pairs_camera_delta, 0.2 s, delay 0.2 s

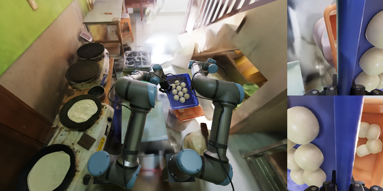R 483 -56 1229, -36 78 51, 85 5 52, 17. L 238 -22 1203, 43 67 60, 90 -29 -32, 18. Camera 1053, -1 -62 -79

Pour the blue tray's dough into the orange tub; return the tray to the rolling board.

R: position x=+17 y=-7 z=+16 rotation rx=+2.5 ry=-0.6 rz=-0.4 grip=-17 | L: position x=+18 y=-3 z=+16 rotation rx=+2.4 ry=-0.9 rz=-0.4 grip=-18
